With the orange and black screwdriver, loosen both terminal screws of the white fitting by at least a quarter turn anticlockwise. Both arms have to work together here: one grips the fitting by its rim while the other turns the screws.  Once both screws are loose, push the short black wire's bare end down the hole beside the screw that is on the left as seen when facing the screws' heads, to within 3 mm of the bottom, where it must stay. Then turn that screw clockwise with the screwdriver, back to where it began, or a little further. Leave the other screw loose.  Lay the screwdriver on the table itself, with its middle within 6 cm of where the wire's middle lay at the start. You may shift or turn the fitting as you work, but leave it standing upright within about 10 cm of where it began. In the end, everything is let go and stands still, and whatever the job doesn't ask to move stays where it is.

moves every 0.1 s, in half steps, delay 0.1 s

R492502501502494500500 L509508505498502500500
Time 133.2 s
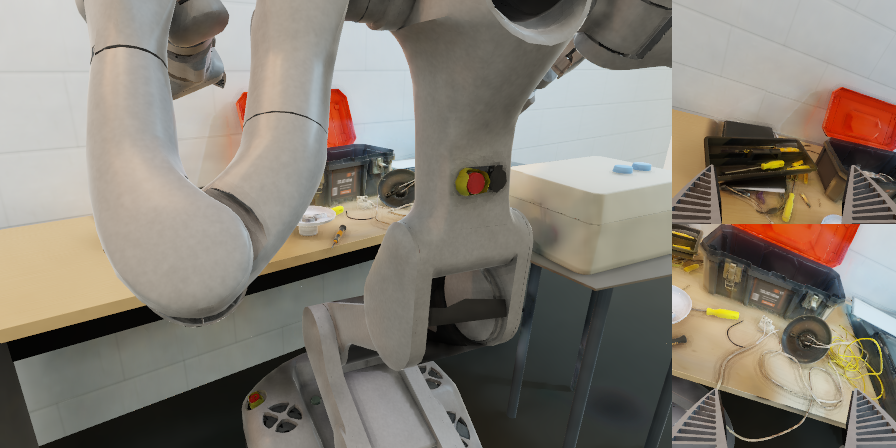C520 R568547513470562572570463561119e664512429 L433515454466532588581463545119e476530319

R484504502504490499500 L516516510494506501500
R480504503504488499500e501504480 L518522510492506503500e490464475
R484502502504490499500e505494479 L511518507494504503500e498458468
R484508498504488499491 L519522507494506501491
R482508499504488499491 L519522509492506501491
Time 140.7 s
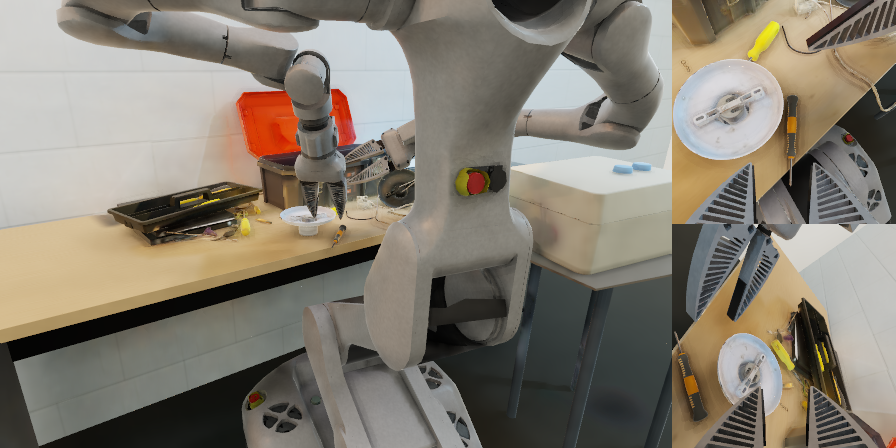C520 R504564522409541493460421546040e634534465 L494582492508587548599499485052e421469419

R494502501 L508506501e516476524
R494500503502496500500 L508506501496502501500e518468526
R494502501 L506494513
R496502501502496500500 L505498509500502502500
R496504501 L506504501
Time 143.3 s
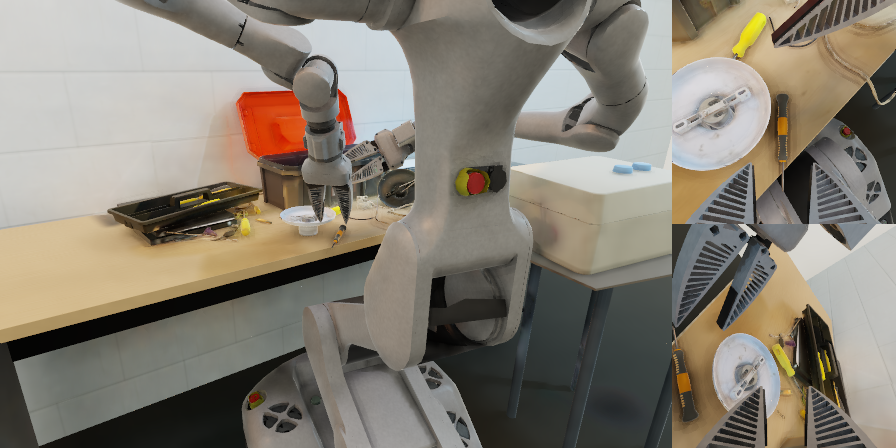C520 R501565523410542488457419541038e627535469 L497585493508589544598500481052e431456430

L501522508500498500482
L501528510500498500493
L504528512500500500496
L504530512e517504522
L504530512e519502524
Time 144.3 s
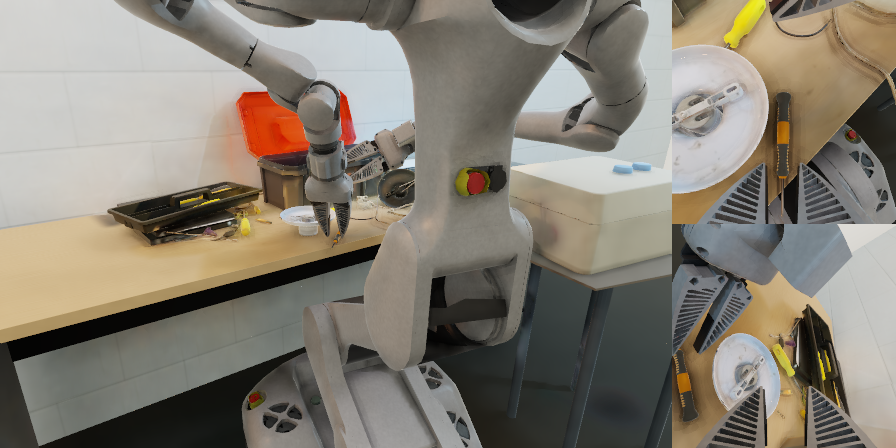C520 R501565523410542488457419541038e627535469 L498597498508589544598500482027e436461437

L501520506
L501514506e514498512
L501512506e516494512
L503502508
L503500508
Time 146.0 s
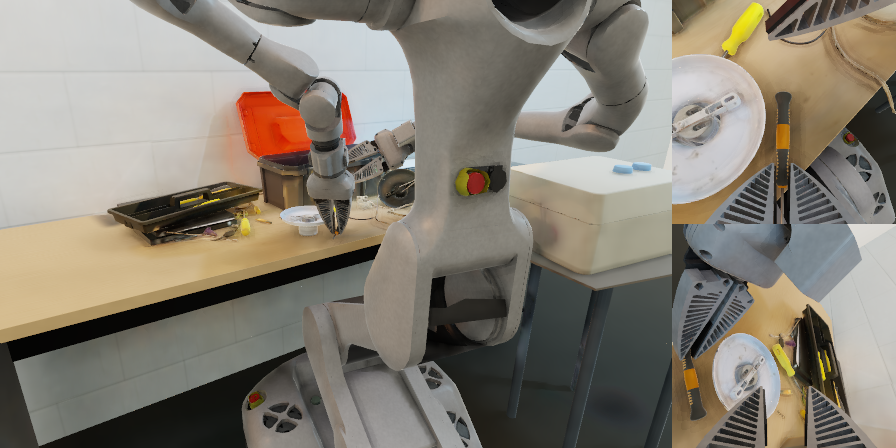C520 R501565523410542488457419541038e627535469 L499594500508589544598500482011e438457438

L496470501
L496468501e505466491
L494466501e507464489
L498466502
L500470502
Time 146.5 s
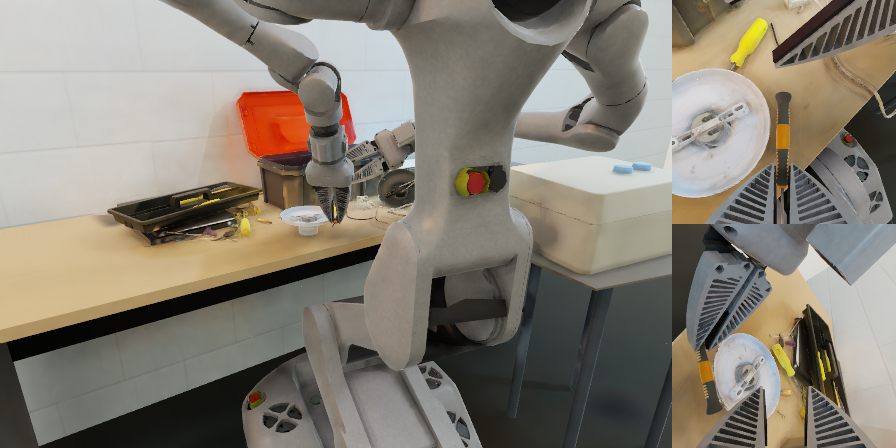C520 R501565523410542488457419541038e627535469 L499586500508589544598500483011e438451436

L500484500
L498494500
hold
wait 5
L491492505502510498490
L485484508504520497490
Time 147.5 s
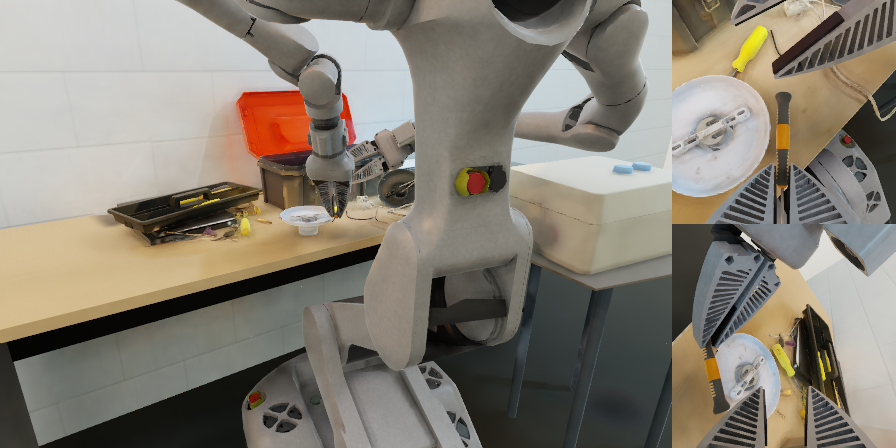C520 R501565523410542488457419541038e627535469 L499584500509589544598500481011e438449434

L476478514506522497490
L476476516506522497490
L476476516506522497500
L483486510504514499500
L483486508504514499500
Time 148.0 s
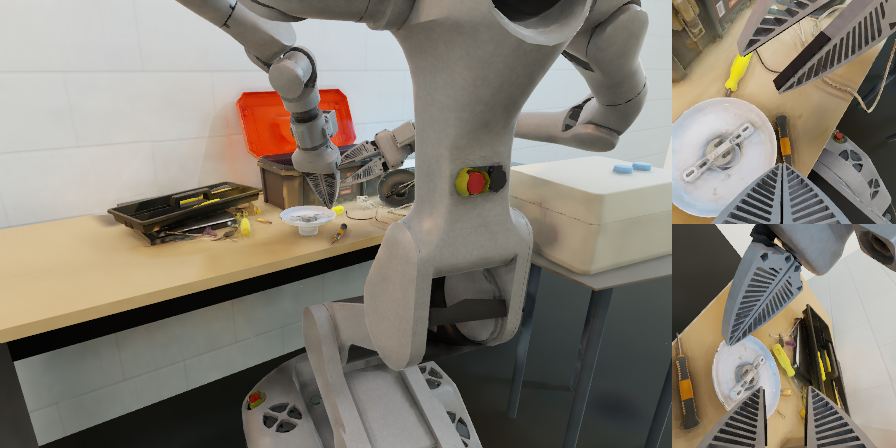C520 R501565523410542488457419541038e627535469 L495579502520587545593498463000e433446427

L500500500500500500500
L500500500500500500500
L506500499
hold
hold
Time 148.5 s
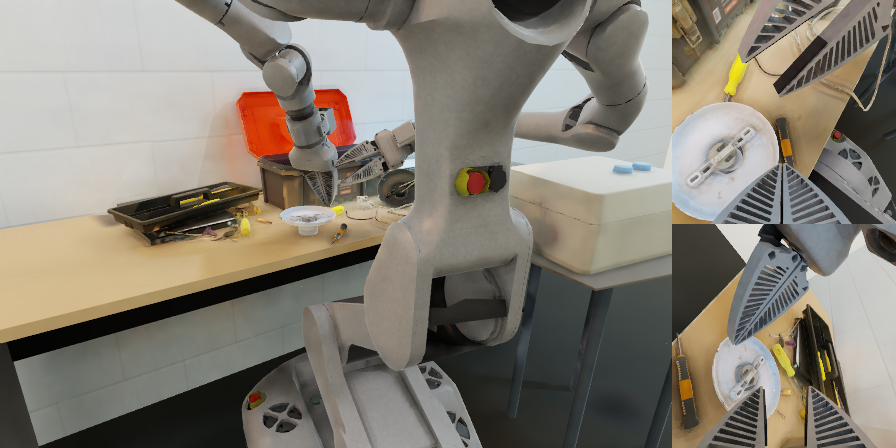C520 R501565523410542488457419541038e627535469 L494578503522587545591498459000e432445425

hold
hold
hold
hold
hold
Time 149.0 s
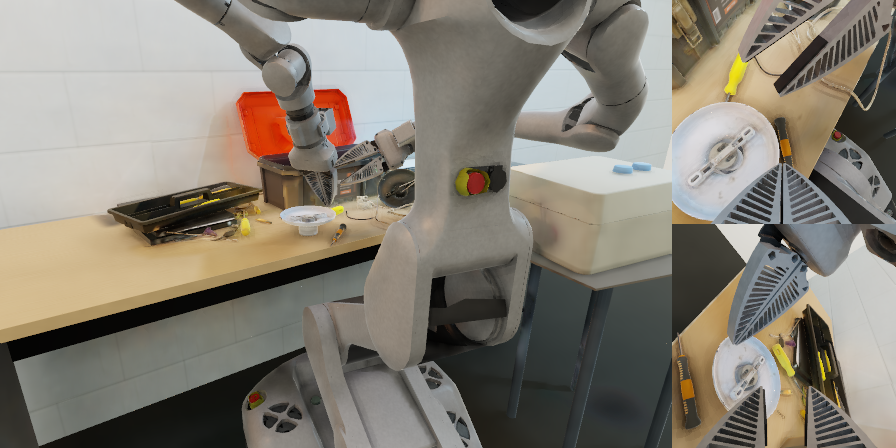C520 R501565523410542488457419541038e627535469 L494578503522587545591498459000e432446425

L501510496504494499514
L503518490508490499509
L508522485510488497508
L507514491506492497500
L507512491505494495513
L505512493508492497513
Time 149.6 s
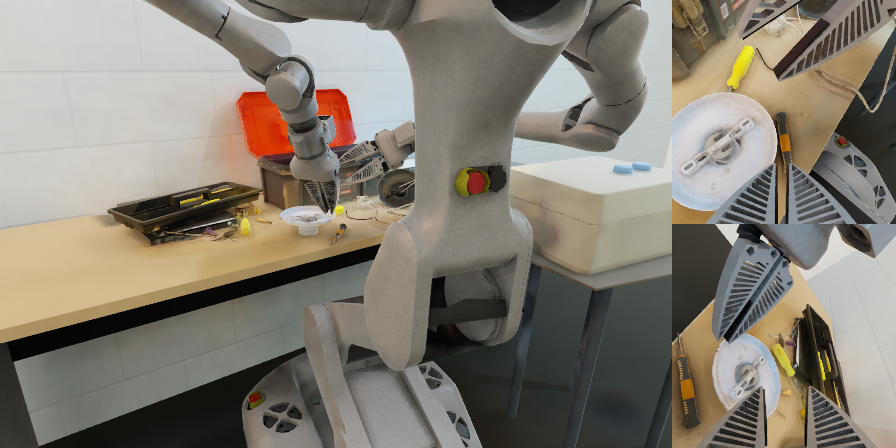C520 R501565523410542488457419541038e627535469 L495582500519584551594500465011e429450424

L505516489506490497508
L507514491506492497500
L505514491506492497500
L505512491504492497500
L505510491504494497500
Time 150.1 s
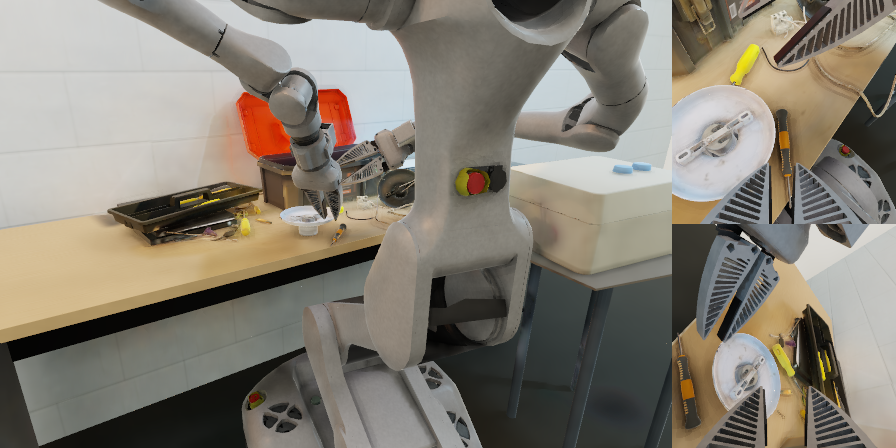C520 R501565523410542488457419541038e627535469 L495586498517581556596500471020e426457423

L503510494504494499500e491526495
L501508496504494497500
L503508495504496497510
L501506496504496497510
L503506495502496500506
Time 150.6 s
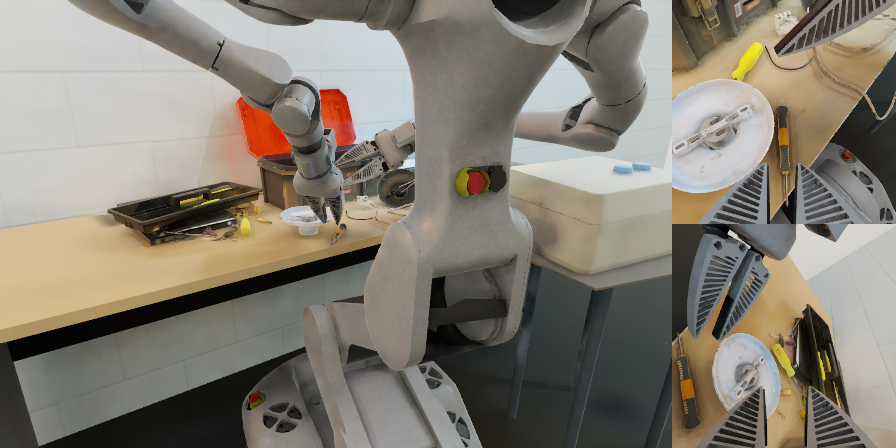C520 R501565523410542488457419541038e627535469 L496587497516579559597500474027e425461422

L501506496502494500500
L503506495
L504504497
L502504498502496498500
L502504498
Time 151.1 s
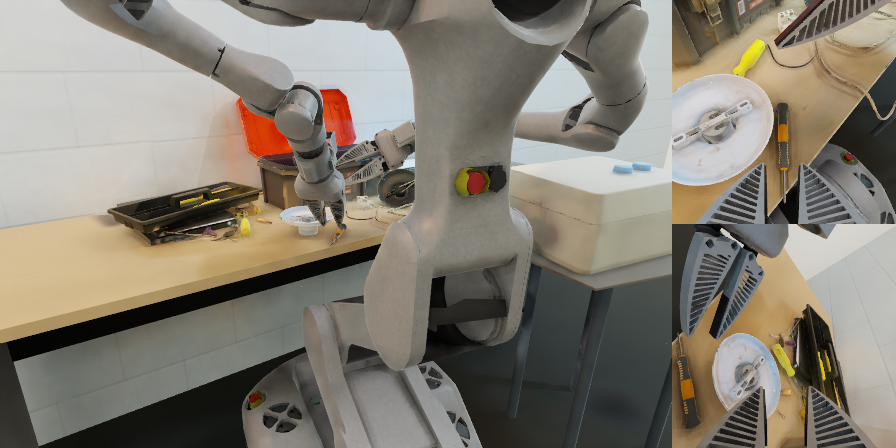C520 R501565523410542488457419541038e627535469 L496589496515578561597500477029e424464423

L501506496502496500500e503504508
L502504498e505502509
L504502499504498499500
L502500500
L501504496502496498500
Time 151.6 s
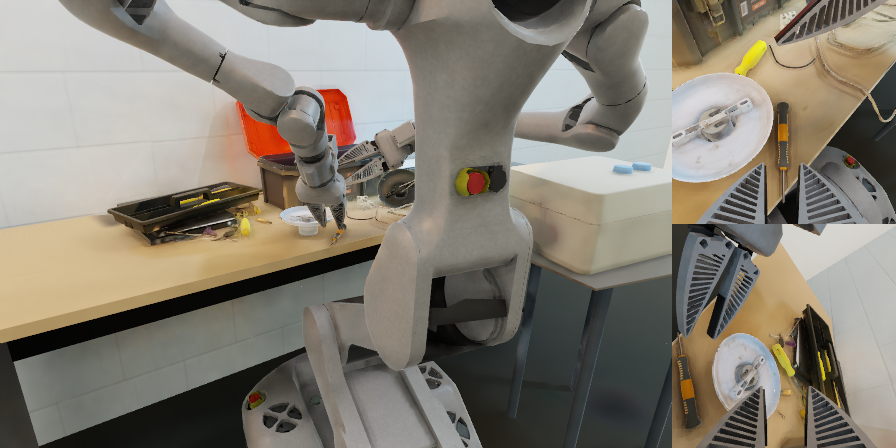C520 R501565523410542488457419541038e627535469 L496590495514577563598500478029e425465424

L502504498
L501506496e505502509
Le505498509
L501496504
L501494504
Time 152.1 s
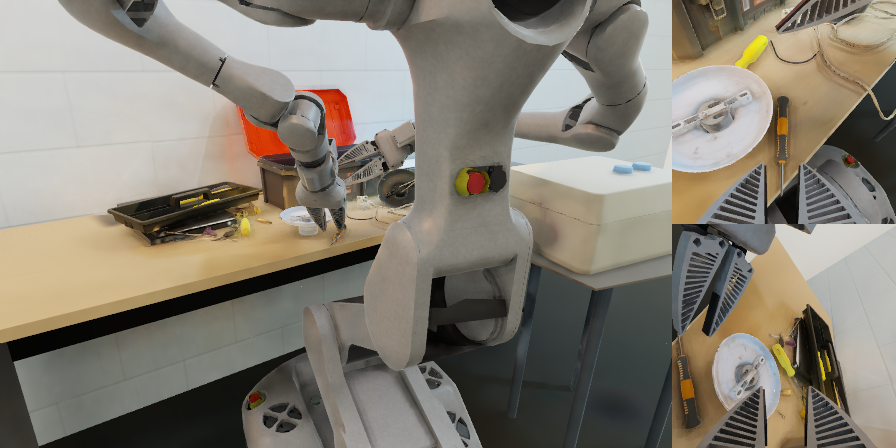C520 R501565523410542488457419541038e627535469 L496591494513577563598500480029e425466424

L501496504
hold
hold
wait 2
L501510508500500500495
L504520514500500500495
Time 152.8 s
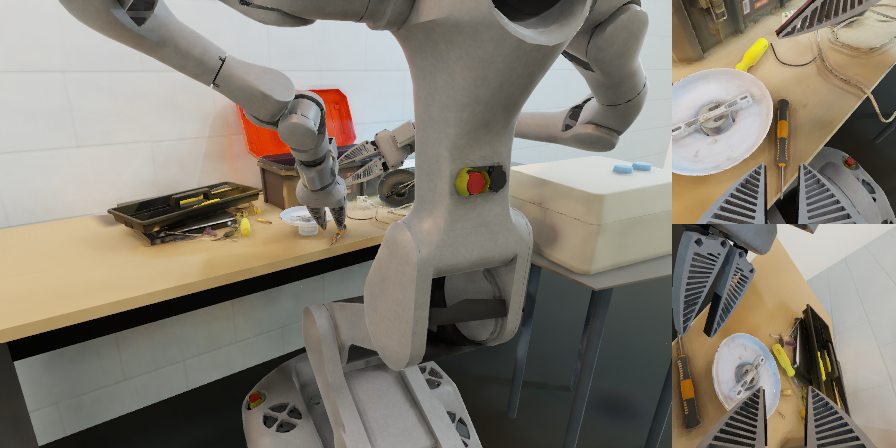C520 R501565523410542488457419541038e627535469 L496591495513576564598500480029e425466425

L505518507
L507520507500502498495
L506522513500502498495
L504526516
L506526515
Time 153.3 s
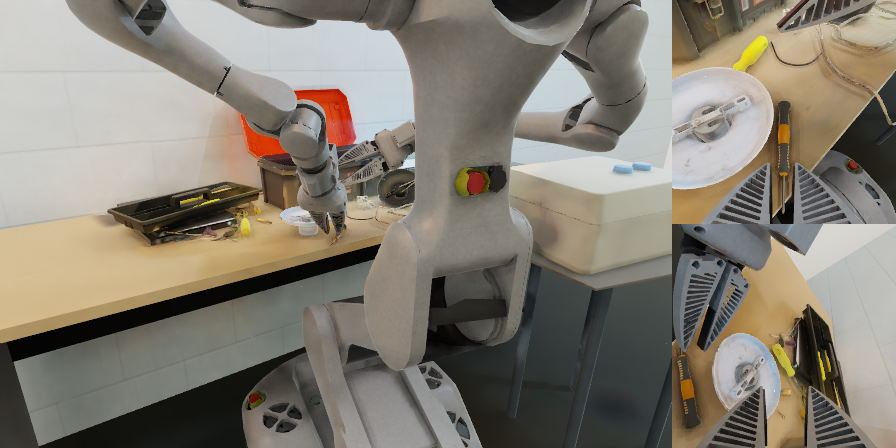C520 R501565523410542488457419541038e627535469 L497595499514576564598499479019e427469429

L508528513
L507520507
L506516503
L505512505
L505512505
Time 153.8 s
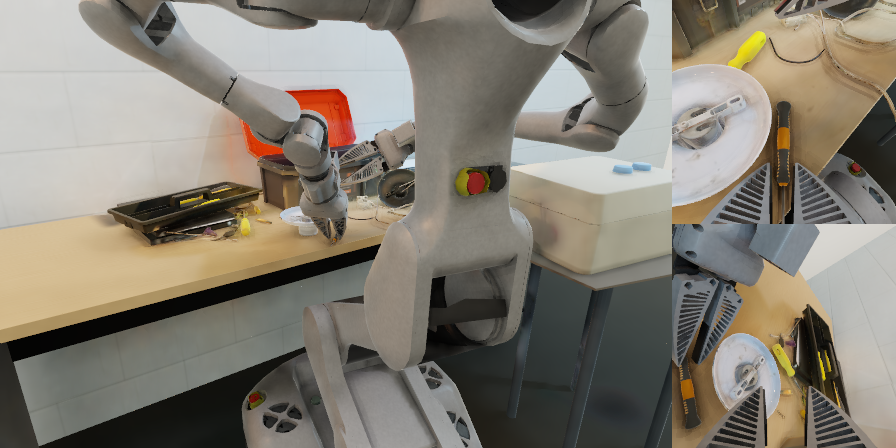C520 R501565523410542488457419541038e627535469 L498599502514576564598500479019e429472432

L505512503
L504510499
L502506498
L502504498500500500480
L502502498500500500480
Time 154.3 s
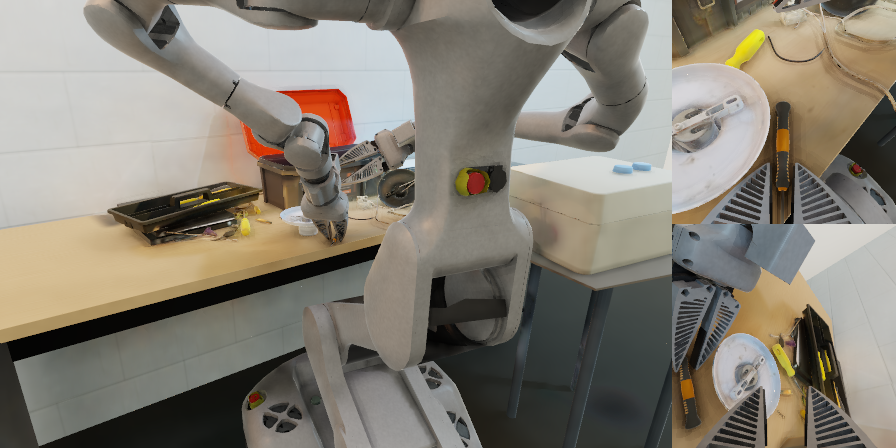C520 R501565523410542488457419541038e627535469 L498600503514576564598499479015e430473433

L502502498500500500490
L500504498498500500490
L500502498498500500490
L501492496
L503482492
L501472492
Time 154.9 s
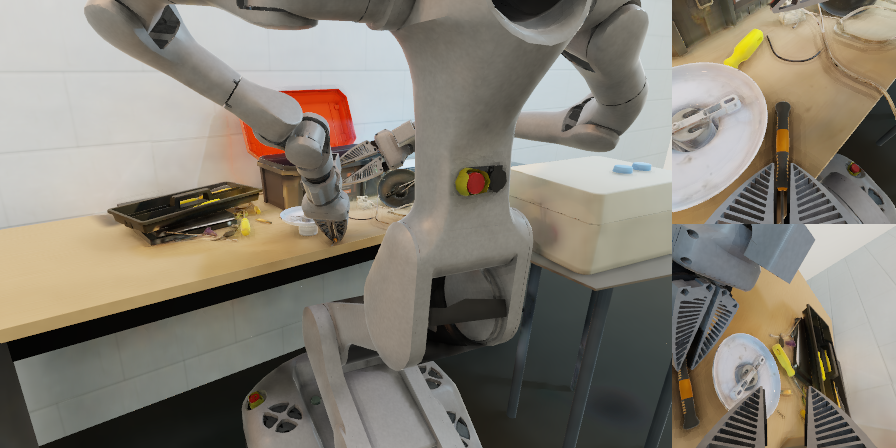C520 R501565523410542488457419541038e627535469 L499600502514576563598499479011e430472433

L499468494
L499468494
L499468494
L497468496
L497468496
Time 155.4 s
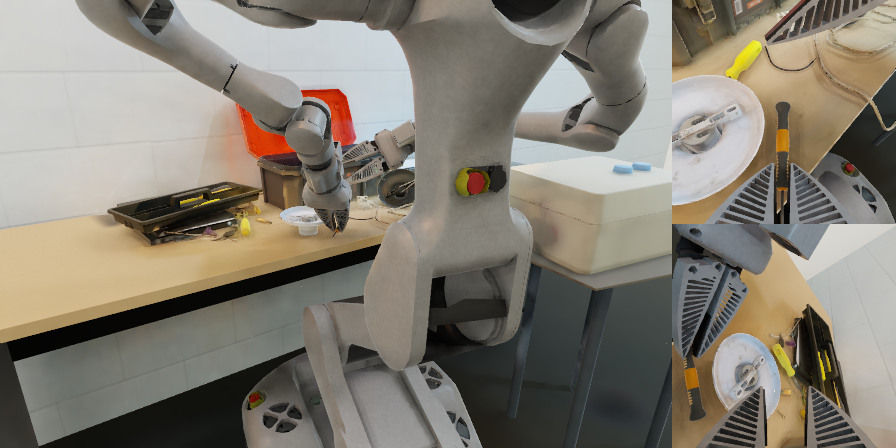C520 R501565523410542488457419541038e627535469 L500593500515576563598499479011e428467430

L497468496
L499468494
L499468494
L499470494
L498482498
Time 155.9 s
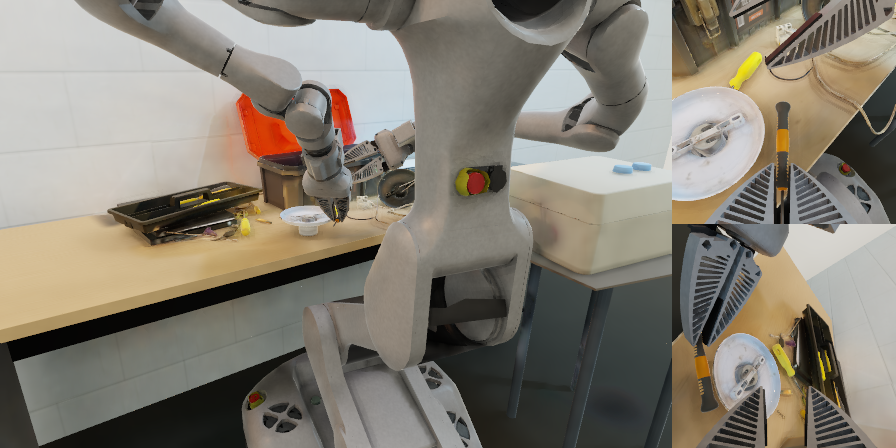C520 R501565523410542488457419541038e627535469 L500586499515576563598499479011e427463427

L496492501e504486501
Le505490505
L500496502
L504498501
hold
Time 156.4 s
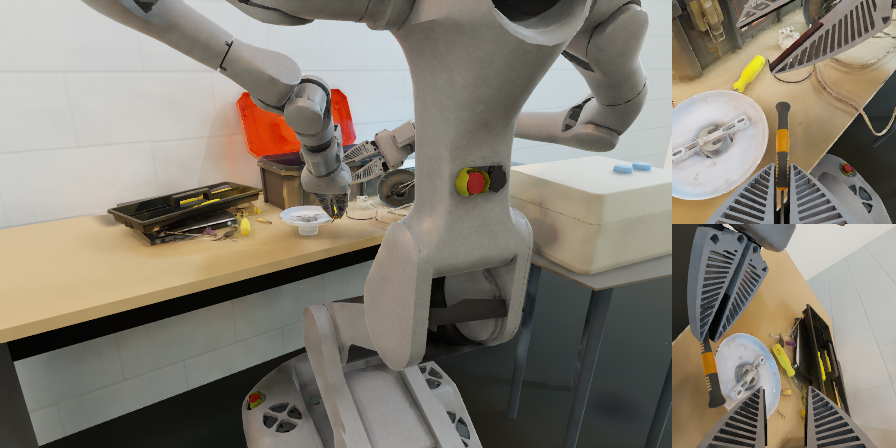C520 R501565523410542488457419541038e627535469 L499584499514576563598499479011e427460425

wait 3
L490494503502506500490
L480488505504514497490
L469484510504514499490
L465482513504514499490
L467484513504516499490
L463484511504514501490
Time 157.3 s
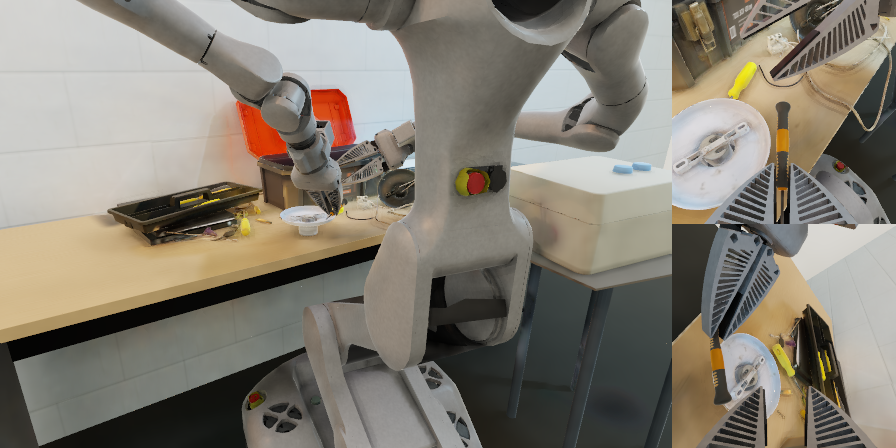C520 R501565523410542488457419541038e627535469 L496582499525574562594497466011e423457417

L463482513506514501490
L473486510504510499490
L471488510504512499490
L471488510504516499490
L465486511504516499490
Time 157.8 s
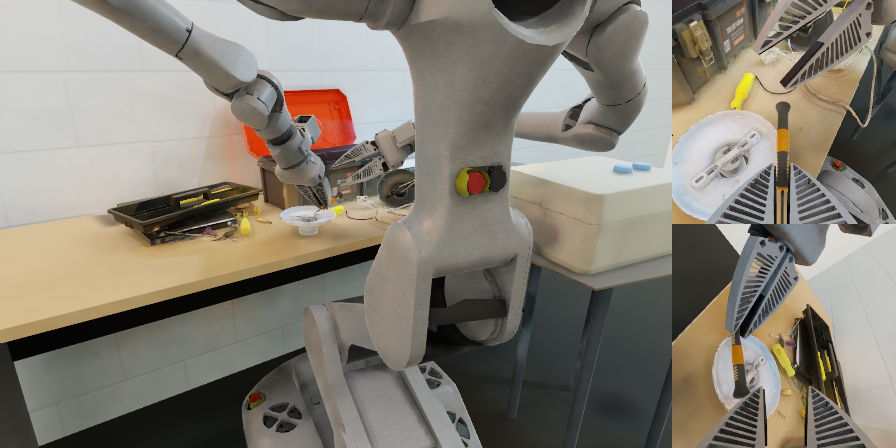C520 R501565523410542488457419541038e627535469 L491579501533572561590497456011e421455408

L467486511504514501490e491504465
L469486512504520499490e492506473
L472486514504524497490
L472490514504520499490
L476488517506522499490
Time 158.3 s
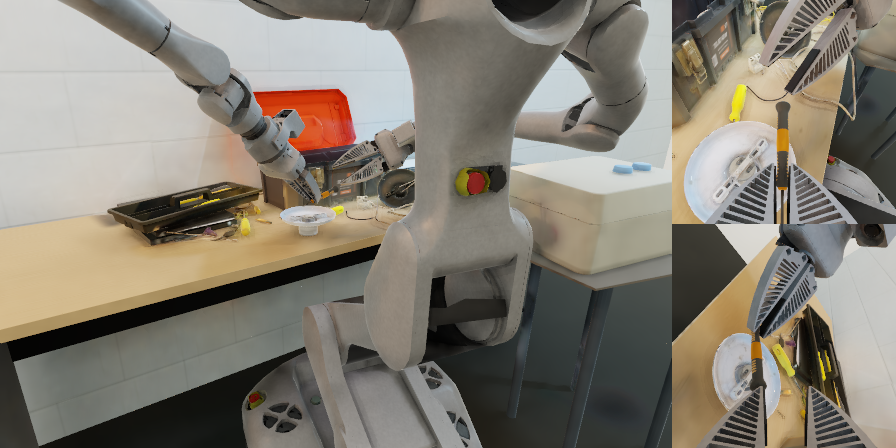C520 R501565523410542488457419541038e627535469 L485575504545569556580496440011e419455403

L476486517508528497490
L480492515506520499490
L482494515504520499490
L482490515506526497490
L482496513504520497490
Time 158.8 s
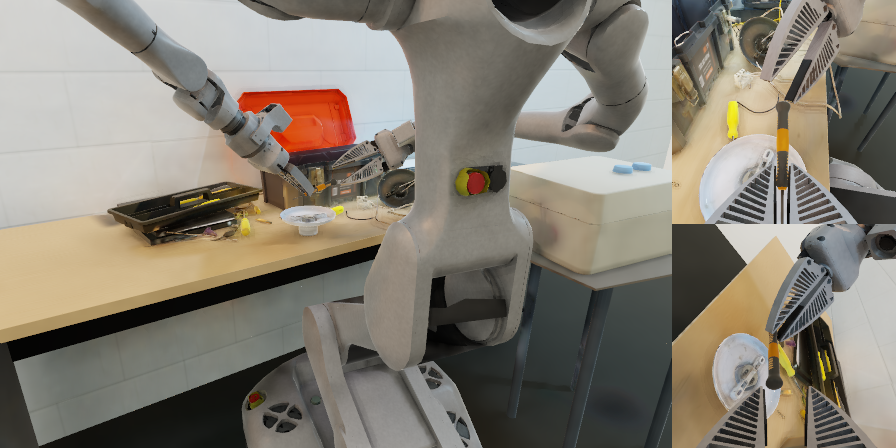C520 R501565523410542488457419541038e627535469 L482571508558565549566498425011e420455405

L485500508502516500490
L487496508504520499490
L489498508502514500490
L492506501
L498506498e497508496
